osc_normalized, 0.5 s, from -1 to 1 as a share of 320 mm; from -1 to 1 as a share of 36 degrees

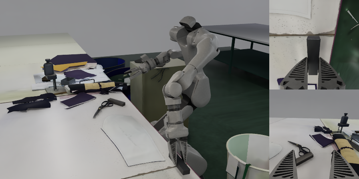R 354 -268 196, 93 -2 -37, -1 -100 2, 119. L 438 737 78, 2 37 -93, -100 3 -1, 37. Camera 1003 1692 833, -32 -88 -34, -94 34 0

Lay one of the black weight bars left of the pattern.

[0.000, 0.000, 0.000, 0.000, 0.000, 0.000, -0.98, -0.016, 0.043, -0.127, 0.010, 0.001, 0.030, 1.00]
